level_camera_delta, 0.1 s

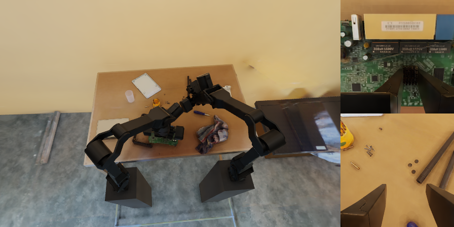R 98 775 539, -40 76 51, 80 1 60, 39. L -36 837 357, 2 99 12, 99 0 -14, 12. Camera 886, -1 87 50, 100 1 0

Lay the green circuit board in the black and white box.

R492501490500497500501 L454478508500496500488
